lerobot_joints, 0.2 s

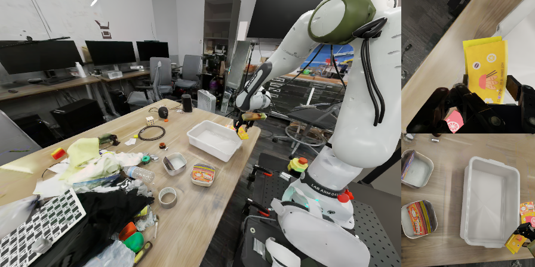R joints -21 18 -17 -138 9 156 7, 379 -313 128, 0 0 -100, 80 60 0, 58. Camera 276 507 657, 37 -72 -59, -87 -48 3
{"j1.pos": -20.9, "j2.pos": 18.1, "j3.pos": -17.3, "j4.pos": -138.3, "j5.pos": 9.3, "j6.pos": 155.5, "j7.pos": 6.8, "grip.pos": 69}

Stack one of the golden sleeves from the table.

{"j1.pos": -21.5, "j2.pos": 18.0, "j3.pos": -17.0, "j4.pos": -139.2, "j5.pos": 9.4, "j6.pos": 156.3, "j7.pos": 5.3, "grip.pos": 55}
